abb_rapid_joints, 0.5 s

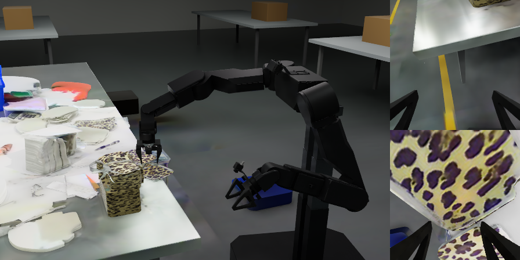R joints -82 15 114 -33 -62 63 40, 694 -188 21, 0 1 -100, 100 -4 0, 65. L joints -20 -10 6 130 5 -1 -54, 427 266 52, 82 7 -56, 0 -99 -12, 99. Torso joints 120. Base. Camera 748 1567 803, -14 -93 -34, -99 15 0
T_ROB_R: MoveAbsJ [-81.7,15.2,113.9,-32.9,-61.9,62.7,39.6], vmax, fine, tool0;
T_ROB_R: g_MoveTo 64.6;
T_ROB_L: MoveAbsJ [-20.3,-10.2,6.3,129.5,5.2,-0.6,-54.4], vmax, fine, tool0;
T_ROB_L: g_MoveTo 99.3;
Set_torso [120.0];
Set_base [0.0,0.0,0.0];

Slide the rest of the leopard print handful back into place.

T_ROB_R: MoveAbsJ [-80.7,15.3,111.9,-29.6,-59.0,64.5,38.8], vmax, fine, tool0;
T_ROB_R: g_MoveTo 65.0;
Set_base [0.0,-0.1,0.0];
